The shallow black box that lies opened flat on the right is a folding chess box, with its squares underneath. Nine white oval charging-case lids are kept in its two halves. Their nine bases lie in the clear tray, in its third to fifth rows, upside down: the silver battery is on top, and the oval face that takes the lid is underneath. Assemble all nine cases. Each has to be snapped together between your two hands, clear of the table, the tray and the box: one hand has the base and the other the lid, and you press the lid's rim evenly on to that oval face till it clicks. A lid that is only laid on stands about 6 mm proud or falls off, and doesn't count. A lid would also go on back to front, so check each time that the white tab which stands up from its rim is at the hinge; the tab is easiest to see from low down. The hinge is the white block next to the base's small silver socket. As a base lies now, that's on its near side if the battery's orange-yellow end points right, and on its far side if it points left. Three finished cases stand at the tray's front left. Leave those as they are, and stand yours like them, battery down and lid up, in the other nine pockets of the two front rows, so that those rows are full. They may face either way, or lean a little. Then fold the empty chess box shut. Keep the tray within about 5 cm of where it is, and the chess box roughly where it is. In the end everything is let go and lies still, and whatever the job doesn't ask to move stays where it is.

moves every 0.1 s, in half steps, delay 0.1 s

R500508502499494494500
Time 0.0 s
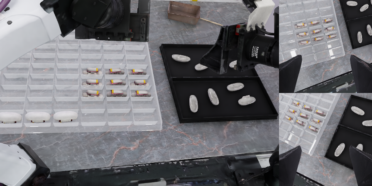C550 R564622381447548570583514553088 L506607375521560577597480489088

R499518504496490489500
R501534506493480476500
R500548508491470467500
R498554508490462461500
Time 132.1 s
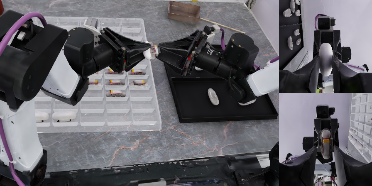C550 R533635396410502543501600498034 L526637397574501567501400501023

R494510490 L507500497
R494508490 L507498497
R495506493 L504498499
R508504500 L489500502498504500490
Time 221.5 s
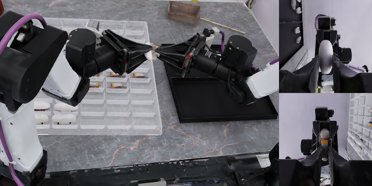C550 R532637395411504545503600497013 L527638396575503566501400504023

L500496500
L500496500
L498496502
L498496502
L498496502
L500496500
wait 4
R500500500502500502524
R500500500502500502524
R500500500500500500522
R497504495
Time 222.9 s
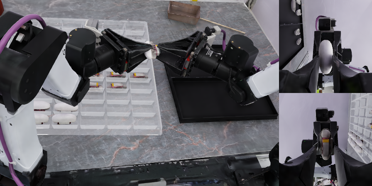C550 R533636396411502545502600498034 L527637397574502568501400502023

R495506495 L503500497
R497506495 L503500497
R497506495 L503500497
R509506504 L493502496500506500490
R522508511 L484502501502506502490
R540512525489504494500 L475508493508514510490
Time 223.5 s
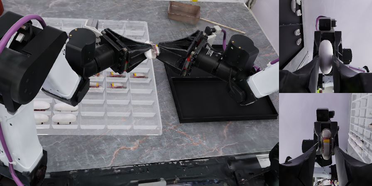C550 R533636396411502545501600499035 L526637397574502567501400502023

R556518537482510490500 L470514487514520519490
R559528537469516483511 L477520475523528527490
R560532535461518479511 L483522466525534534490
R556540535454520478508 L488524461529540537490
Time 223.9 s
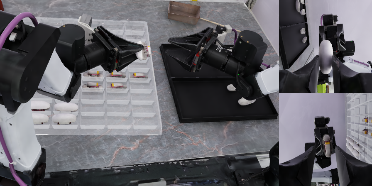C550 R542636402415508552505600492042 L521638396578504563509400496023

R557546541450522475500 L487524458529540537490
R558550543448524474512 L484526460528542539490
R560554544446526474512 L485532458528540539490
R563556540447528472508 L485534458526542538490
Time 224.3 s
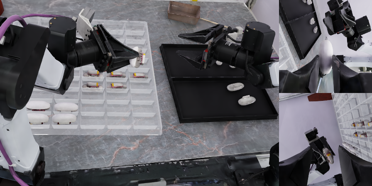C550 R550639409422526557512595473052 L518640392586509551523405479023

R565554539447528472500 L483538455526540538490
R566552537449528472511 L481540455524540540490
R568552537449528471511 L478540452522540540490
R568556535447528470508 L478540452522540540490
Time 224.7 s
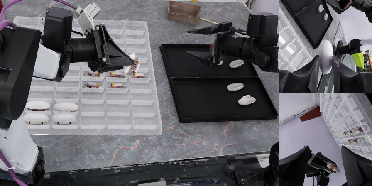C550 R559643416434546560516586452063 L516642388590519539535415460023

R569564533445528470500 L476542450521540537490
R571572530443528469509 L475544445519540537490
R573572524441528469509 L475544444519542537490
R575568524443528469507 L474540441519542537490
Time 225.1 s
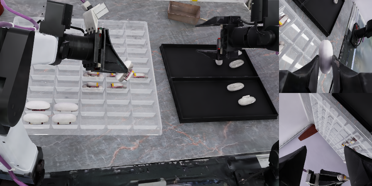C550 R567646424449564557516573433072 L513646385591532528542430442023

R575564524443530469500 L474536441519540535490
R575564520443530471500 L474540441517538536490
R574564516441530471500 L472542443517538536490
R575564514441530471500 L473538447518538539490
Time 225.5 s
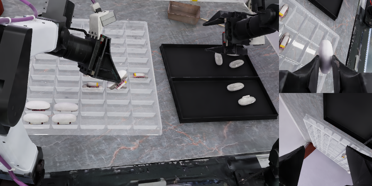C550 R575650432462578550515558420075 L510649381589542518541444428023

R576562510441532471500 L472534449520538539490
R578562509439532470500 L475534447518538539490
R579560505439534470500 L475532445518538539490
R576562500440532473500 L475528447521538537490
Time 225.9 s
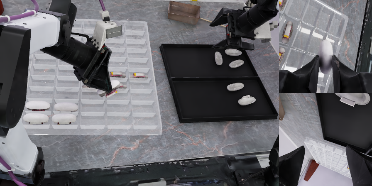C550 R585656441479591535507537408075 L505653376581558511537464414023

R570564489442530473500 L476526452519536537490
R553554473451522479500 L480520459513528527490
R539552463459518483500 L480524459510528529490
R527548459464514486500 L477528456510528529490
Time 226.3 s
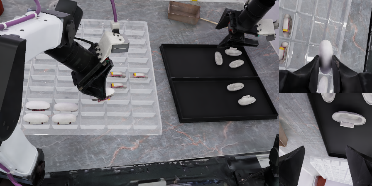C550 R593662446491597520498520402075 L502655372572569509528482406023

R520538465472510488500 L483526457505524524490
R517532471477508491500 L483530455503522523490
R514526472481506492500 L485538456499520522490
R514520474483504492500 L485544454495518522490
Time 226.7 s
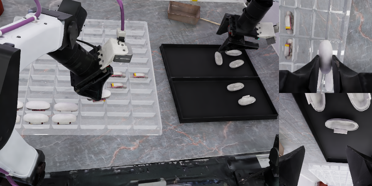C550 R594665445494599514495514401075 L500655371566575510520495402023

R512518474483504492500 L487540456494516519490
R512518474483502494500 L488538463493512515490
R511518478485502495500 L491538465493510513490
R508514481488502497500 L495538466492510510490
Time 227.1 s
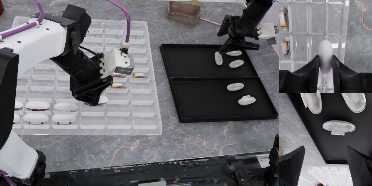C550 R595666443496599511494511401075 L499659369559580509513501401023

R504508489494502499500 L498534471492508509490
R501500494 L499526475493506505490
L499522477491504502490
L499520475489502502490
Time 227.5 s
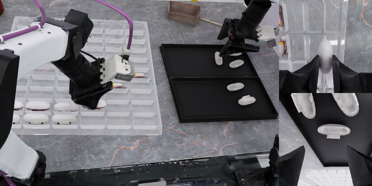C550 R596667442497600507494507400075 L498661368557582508511502401023

L499518475489502502490
L499518475489502502490
L501516478489502502490
L502510482492502500490
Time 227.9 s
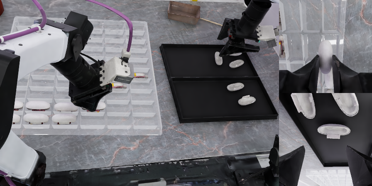C550 R596667442497600507494507400075 L498662367556582507511502401023

L501506488494502501490
L500506490494500501490
L500504492
L499504494
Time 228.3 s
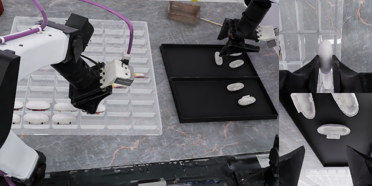C550 R596667442497600507494507400075 L498663365556583505510500400023

L499504494
R500496500 L501502496
R500494502
R500494502
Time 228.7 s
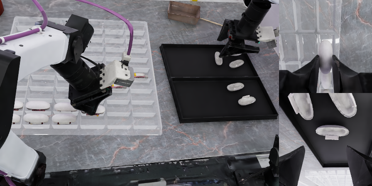C550 R596668441498600506494506400075 L498663365556583504510499400023

R500494502
R500494502
R500494502
R500494502
R500496502
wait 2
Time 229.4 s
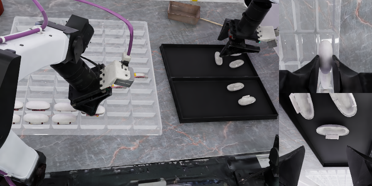C550 R596667441498600507494507400075 L498664364556583504510498400023

hold
R503506497497494497500 L502518498500500502490
R506510493495490493500 L505536497499500506490
R506516493493492492500 L503546497
R507522495493492492500 L499546504
R505534495491494494500 L496534518507496504490
R505544495489494494500 L495530522507496504490
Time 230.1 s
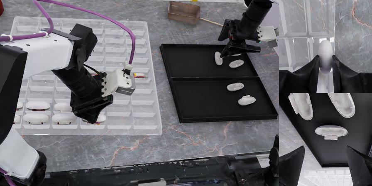C550 R596667441498600506495506400075 L499669362555584500508494400023

R503546495489494496500 L495532522507496504490
R504552493487496495500 L496522520507496504490
R504556493487496495500 L496506520510496502490
R504556493487496495500 L495502515509498504490
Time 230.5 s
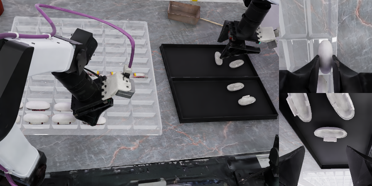C550 R596668440498600505495505400075 L499672362555584500508494401023

R504552493487496495500 L493502513507498504490
R504554491487496495500 L494502511505498503490
R504554491487496495500 L494502509505498503490
R504552491487496495500 L494500507
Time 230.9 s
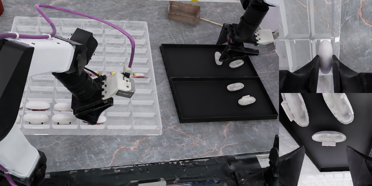C550 R596671440499600503495503400075 L499673364555584502509496400023

R504550493489496496500 L495500505
R504544493489496496500 L497498503
R504540493491496496500
R503538495491496496500
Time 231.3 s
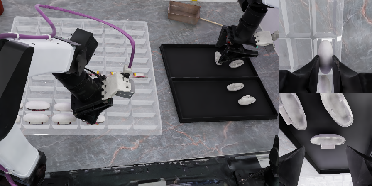C550 R596673440499600501495501400075 L499673364553584503509498400023

R503538495491496496500
R503534495493496496500
R502520498497496497500
hold
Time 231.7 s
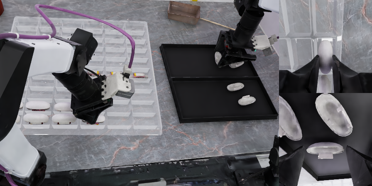C550 R597678438500600496496496400075 L499673364553585503509498400023

R501494504
R499494504
R499494504
R499494504
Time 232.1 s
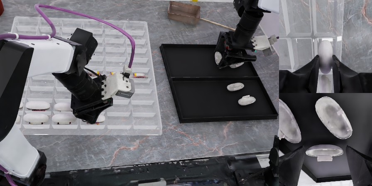C550 R597678438501600496498496400075 L499673364553584503509498400023

R499494504
R499494504
R500494502
R500496502
R500496502
R500496502
R500496502
R500496500
R500496500
R500496502
R498496502
R498496500
R500496502
R500494502 L500504500
R500492502 L500510498
R500492502 L500510498500500500514
R500492502 L500508498500500500505
R499492504 L500506500
R499492504 L500506500
R499492504 L500506498
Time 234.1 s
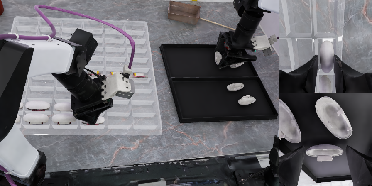C550 R597678438501600496498496400075 L499673365554584504509499400028

R499492504 L500506498
R499492504 L500506498
R499494504 L500494500
R499496504 L502484502
R500498502500500500473 L501462504
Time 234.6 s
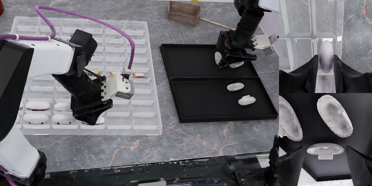C550 R597678439501600497498497400075 L499674364553584504509499400028

R500500500498500500473 L501444504
R500486498498500500480 L502432509498498498500
R501472496498500500493 L503434507499496496500
R500462492498498502493 L507446508488488487505
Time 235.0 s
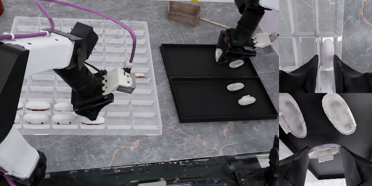C550 R597676440500600499498499400056 L499668366554584504509499400028

R500456490497494505493 L510452510480480479505
R490452481502484511490 L516454520474472470505
R479452475506472518490 L521458527469468465500
R466462466511462523490 L525464526466468460500
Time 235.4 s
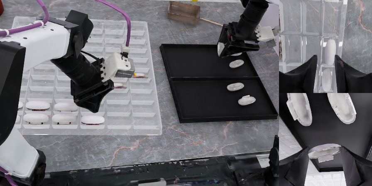C550 R596669441499600502501502400056 L499662368560580505518492402032

R458478458513454525490 L529464527466466458500
R452496459514450528490 L531460529466466458507
R446504466518448530490 L534456534469466456507
R445504472522448529490 L534454542471466455505
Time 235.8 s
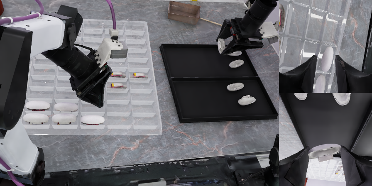C550 R592662435488599507518509402056 L502660371572570504531472409037

R442498475527448528490 L531454546471464455500
R442494477536448524490 L531452548473464455500
R439492479541450519490 L529452547473464455500
R435494478546450516490 L529454547473466455509
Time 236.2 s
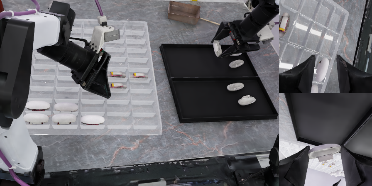C550 R587660430476596515536523410056 L505656376582556509540454421039

R436492484548452515490 L528460543469466454509
R441494489548456513490 L525468536469468456507
R446498492543460511490 L521472533472470461500
R454500496537464510490 L518470532477474464500
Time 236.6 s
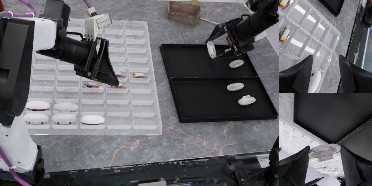C550 R581658426467590529551542425056 L508652381589543518543437436048

R463504500527472508490 L512474529485482474500
R466508497523476507490 L509474526491486477500
R469508493521478509490 L507476524492488480500
R466508488521478509490 L507480522492488482500
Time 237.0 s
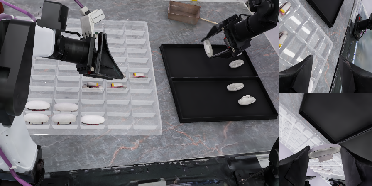C550 R577656425462585536557552436056 L510649384591534523541427446048

R466506488521476509490 L507482522490486481500
R465504490521476507490 L507482524492486482500
R469508493517480506490 L504486519493490486500
R475510494513484505490 L503488515496494489500
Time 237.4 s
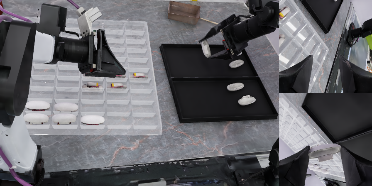C550 R575655424459582540560558445056 L511648385592529528539421453048

R478514495509488506490 L501490513499496494500
R482516496505488505490 L500496510
R483516494503490505490 L498500508
R483516494503490505490 L499500506
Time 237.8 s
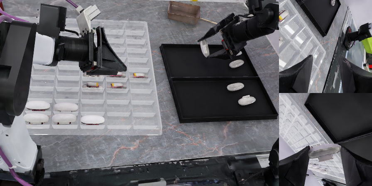C550 R574655424457580542561560448056 L511646386592526529538419455048

R485516495502492502490 L499502506
R489512496500494502490
R494508501
R500508502
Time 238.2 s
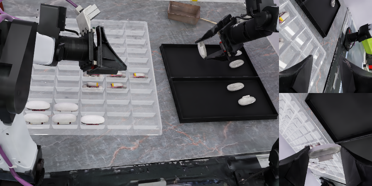C550 R572656423454579542562562451056 L511647387592526530537419455048

R502510500
R502510498
R502510498
R502508498
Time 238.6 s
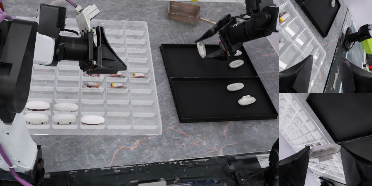C550 R572656424453578542562562452056 L511647387592526530537419455048

R502506498
hold
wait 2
R490494492512490503490 L504492509492490490500
R477490483526480504490 L510484519484480478500
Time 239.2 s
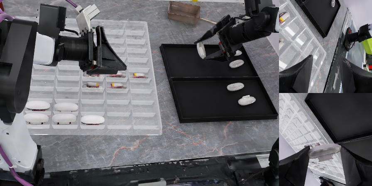C550 R572656423454578541562562452056 L511647387592526530537419455048

R464482478538470506490 L514478530476472468500
R453460480551464509490 L516470540475466464500
R447438491561460513490 L518460551475462464500
R446432494565460514490 L519452555477460462500
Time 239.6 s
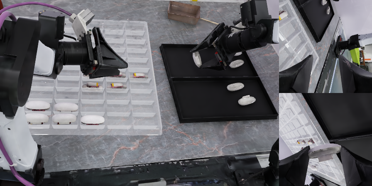C550 R568660418448575542566566465056 L512647389591519537530409471048

R446436494565460514490 L521448554480460461500
R446440492563460514490 L520450551478458460500
R447440491565458514490 L520452547476456460500
R447436489565458514490 L523452546476456458500
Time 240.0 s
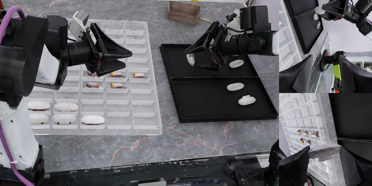C550 R563658415438563547567573489056 L514644394587512548520403487048

R446434486566458514490 L525460536481460463500
R444432486566458514490 L525470528484464468500
R446432484566458514490 L516474522493472478500
R448434485566458514490 L506476520499478485500
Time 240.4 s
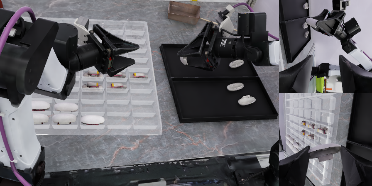C550 R555655411425548546562575521056 L519641396580506560505400503048

R449434481566458514490 L498478520504484493500
R449436479565458514490 L497484516505488495500
R448440476565458514490 L499486512505490497500
R448446476563458514490 L500486510505492497500
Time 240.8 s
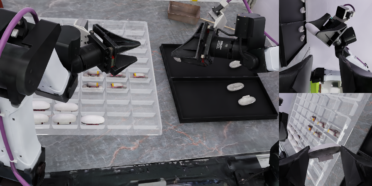C550 R549650408415534541552570550056 L519640398577504564501400505048

R450454475561458513490 L502490509504494499500
R451460473559458513490 L503492505
R453462469559458513490 L502494502
R453460469559458513490 L500496500
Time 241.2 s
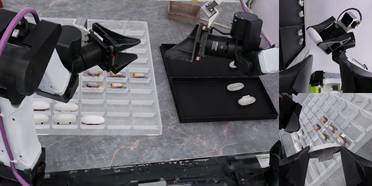C550 R543646406408522532539559571056 L519639399575503566500400504048

R454460467559460513490
R453460469559460513490
R453456471560460515490
R454454476558462515490
